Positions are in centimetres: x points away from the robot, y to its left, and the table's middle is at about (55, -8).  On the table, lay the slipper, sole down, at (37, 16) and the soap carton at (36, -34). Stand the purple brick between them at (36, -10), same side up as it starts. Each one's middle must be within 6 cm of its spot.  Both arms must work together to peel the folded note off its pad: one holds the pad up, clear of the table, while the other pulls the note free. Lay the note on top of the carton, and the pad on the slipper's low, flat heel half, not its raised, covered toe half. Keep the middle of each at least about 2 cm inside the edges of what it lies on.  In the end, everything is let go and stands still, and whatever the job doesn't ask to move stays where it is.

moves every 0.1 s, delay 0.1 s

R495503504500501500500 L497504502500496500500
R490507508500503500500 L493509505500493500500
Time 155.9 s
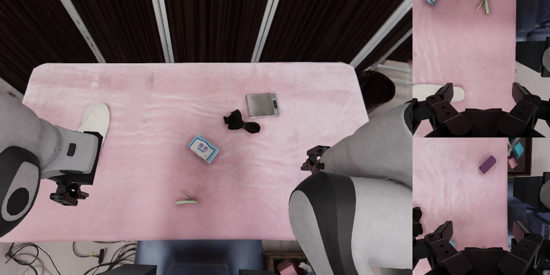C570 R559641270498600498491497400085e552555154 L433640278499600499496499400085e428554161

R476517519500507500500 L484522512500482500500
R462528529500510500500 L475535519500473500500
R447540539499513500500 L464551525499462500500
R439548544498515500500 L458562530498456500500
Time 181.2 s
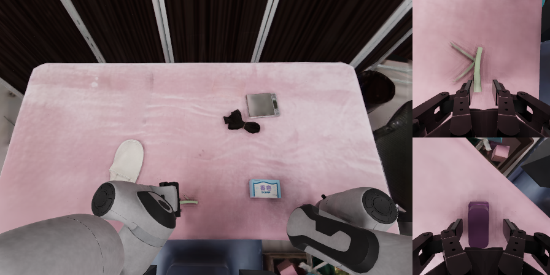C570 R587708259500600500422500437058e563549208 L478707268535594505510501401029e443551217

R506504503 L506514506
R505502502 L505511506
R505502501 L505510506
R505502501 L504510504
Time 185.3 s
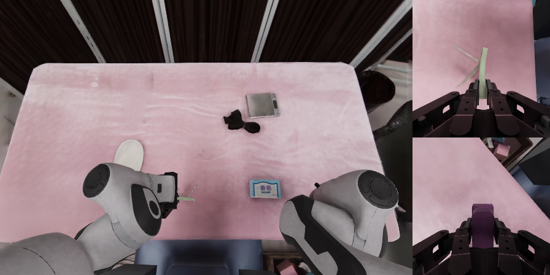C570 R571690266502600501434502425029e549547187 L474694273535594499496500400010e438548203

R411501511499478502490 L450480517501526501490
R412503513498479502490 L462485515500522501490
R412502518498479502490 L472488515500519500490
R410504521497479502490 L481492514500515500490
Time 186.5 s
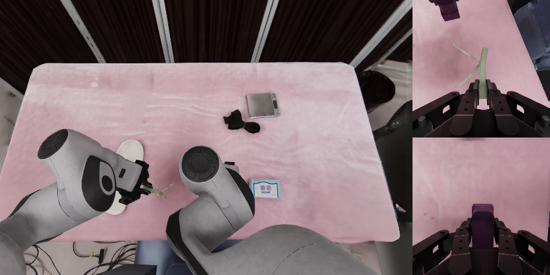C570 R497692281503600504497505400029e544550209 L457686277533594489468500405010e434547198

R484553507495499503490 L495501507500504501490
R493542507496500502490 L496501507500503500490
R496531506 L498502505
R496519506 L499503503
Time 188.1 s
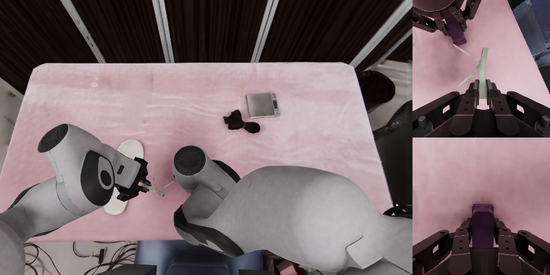C570 R493709283501600500498500400029e543558230 L456687279532594488465500406010e433547201

hold
R501498499
R501499499
R502499499
R502499499
R502499499
R502499499
R502499499
R502499499
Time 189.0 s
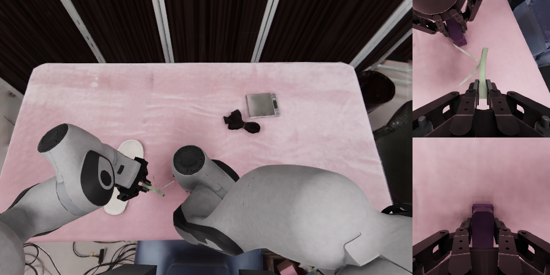C570 R493709283501600500498500400029e543559231 L456686279532594488465500406010e433547201

R502499499
R502499499
R502499499 L500501498
R502498499500500500524
R501498499500500500524
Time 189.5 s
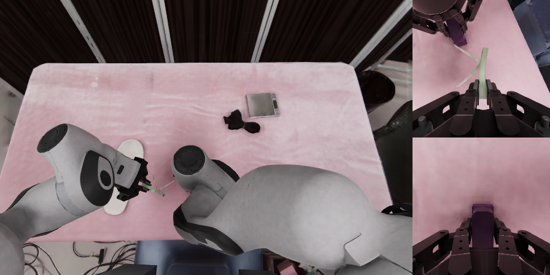C570 R493709283501600500498500400029e543559231 L456686279532594488465500406010e433547200

R501498499500500500524
R501498500500500500516
R501490500500500500505
R501482500
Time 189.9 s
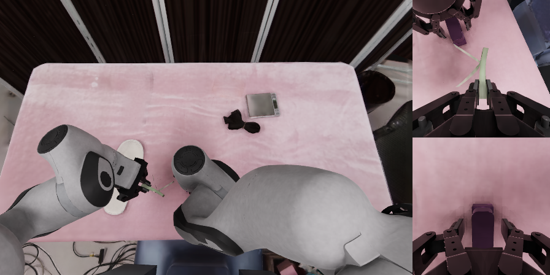C570 R493709283501600500498500400053e543558229 L456686279532594488465500406010e433547200

R500460499
R500440498
R496439498497492506494
R495449499498487510494
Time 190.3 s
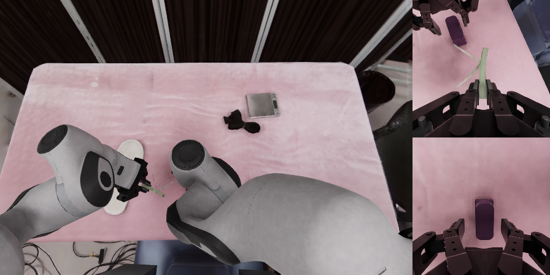C570 R491697284499600499498499400052e544554221 L456686279532594488465500406010e433547200

R493460499496481516495
R494474498495482516500
R489480500493477520493
R485485501493478520493
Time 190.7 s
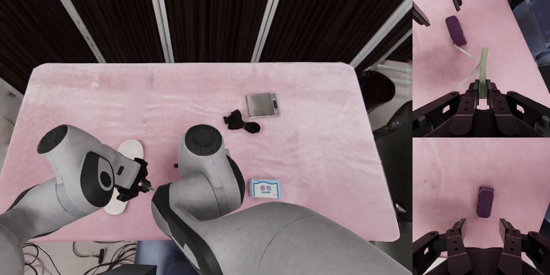C570 R490686284485599495517498401047e544550210 L456686279532594488465500406010e433547200

R476481503492472526493
R475482505493477523500
R470485505492475527500
R466489505491473529500
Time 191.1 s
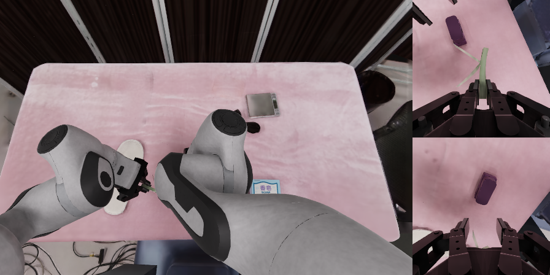C570 R488682284470594485539498408040e545550210 L456686279532594488465500406010e433547200

R462506501492479524500
R460521499494487518500
R463528498495494512500
R465527496497498509500
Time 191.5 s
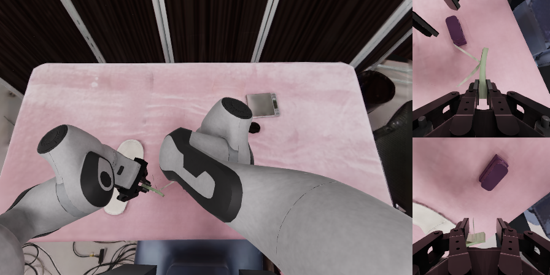C570 R482684283460587473557500418040e547552218 L456686279532594488465500406010e433547200

R470519499498499508500
R475512501499500507500
R479505504499500507500
R482501506500500506500
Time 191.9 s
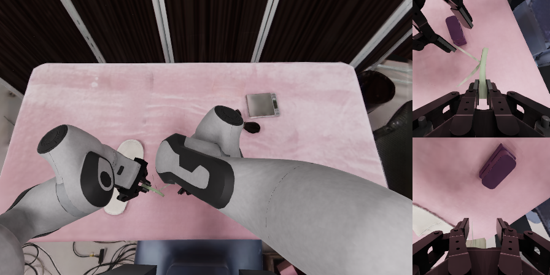C570 R479689281459586471557500418040e547554224 L456686279532594488465500406010e433547200

R483500506500500506500
R483500506500500506500
R483501505500500506500
R484501505500500506500
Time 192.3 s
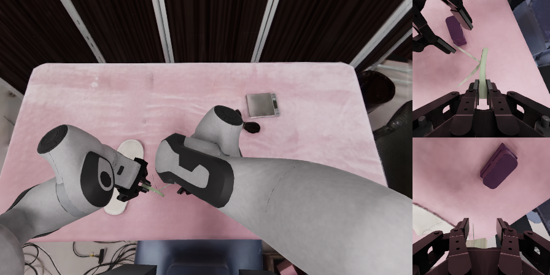C570 R478689281458586471557501418040e547555224 L456686279532594488465500406010e433547200

R486502504499500505500
R490502503499500504500
R494502502
R498501501
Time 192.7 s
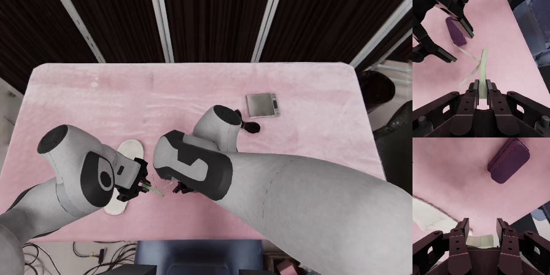C570 R474689282454584471557503418040e547556226 L456686279532594488465500406010e433547200

hold
R502498500
R502498500
R502498500
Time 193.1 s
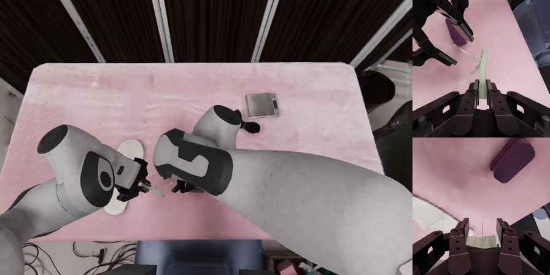C570 R474689282453583470557503418040e547556228 L456686279532594488465500406010e433547200

R502498499
R502498499
R502498499
R502498499
R502498499
R502498499501500499460
R502498499501500499460
R502498499500500499462
R502499498500500499476
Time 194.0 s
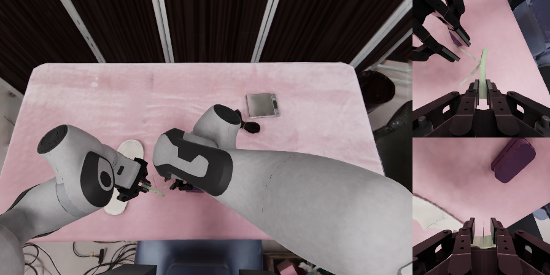C570 R474689283453584471557503418016e547556227 L456686279532594488465500406010e433547200

R502500497500500499491
R502501497
R502501498
R501501499
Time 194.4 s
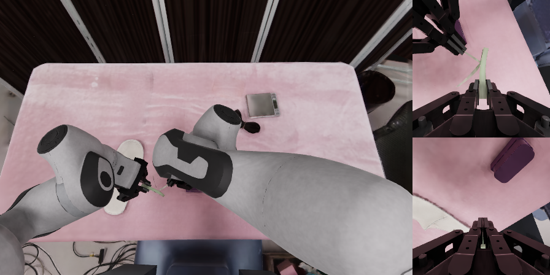C570 R474689282454584471557503418001e547556227 L456686279532594488465500406010e433547200

R505501501
R509501503
R515501506
R521501508
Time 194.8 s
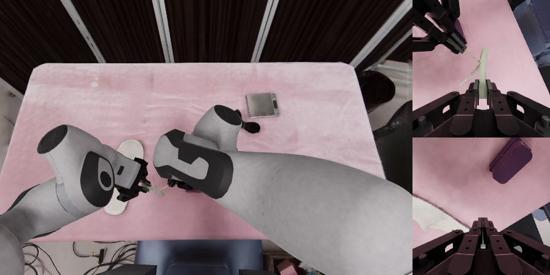C570 R475689283454584471557503418001e548556226 L456686279532594488465500406010e433547200

R526500510
R529500510
R522499507
R515499504
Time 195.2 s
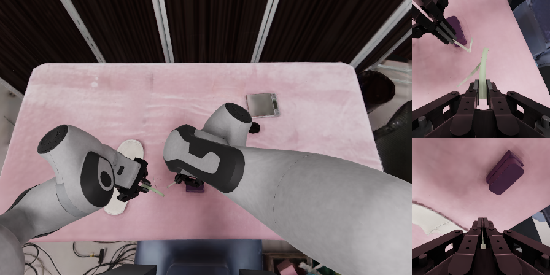C570 R482689286453584473555503416001e549555226 L456686279532594488465500406010e433547200

R508500501499497500499
R504500499499497500499
R504500499499497500499
R504500500
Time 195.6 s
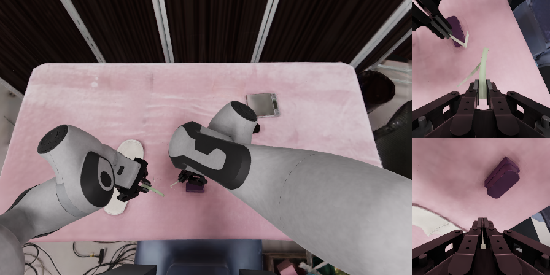C570 R483689285453583472555503417001e550555226 L456686279532594488465500406010e433547200

R504500502
R502500502
R500500502
R498499502
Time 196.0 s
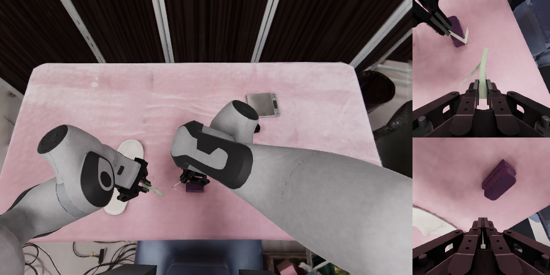C570 R484689285454584471557503418001e550555226 L456686279532594488465500406010e433547200

R498499502
R498500501
hold
hold
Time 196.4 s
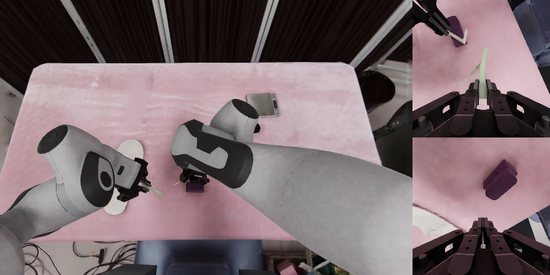C570 R484689286454584471557503418001e550555226 L456686279532594488465500406010e433547200

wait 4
R506501499500503499499 L496501500
R514501499501505499499 L492502500500501500490
R535501498502513497499 L482504499501503500490
R554499495503520496499 L471506499502504499490
R574497493504528495499 L454510498502505499490
R588494491506532494499 L442513496503506499490
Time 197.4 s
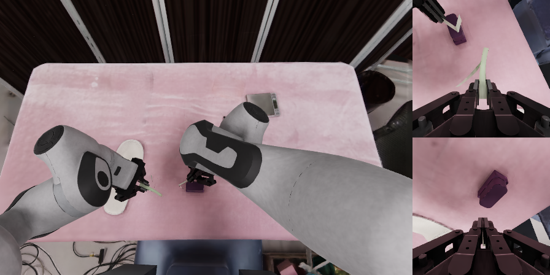C570 R494690286452585476545501411001e550553221 L452687279533594490463503407010e432547200

R595493489507533494499 L434516495503507499490
R597493488507534493499 L430518494502508499490
R596493488507534493499 L433523494502509500490
R594494488507534493499 L437528495502510500490
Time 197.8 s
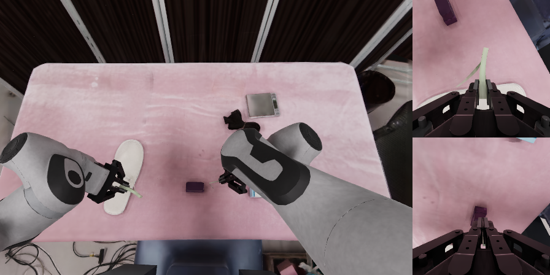C570 R522689284452588495515502401001e550549208 L434690279535594493459509409010e429547203

R593495488507534493499 L453534496500508500490
R592496488507534493499 L466538498499506500490
R578509490506530494499 L479537501498504501490
R564522491505525495499 L488534503498503500490
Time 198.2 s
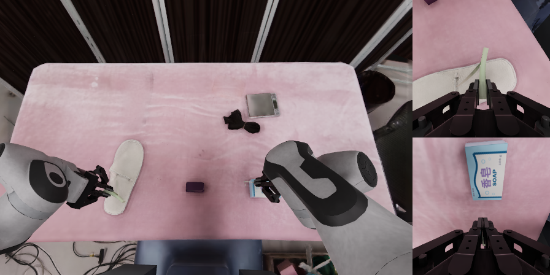C570 R548688282459590514483507402001e550547199 L422698277534594493454510412010e426548211

R539531492503516497499 L493528505
R521536494501509498499 L496523505
R510534496500505499499 L497518505
R506530499499503499499 L498515505
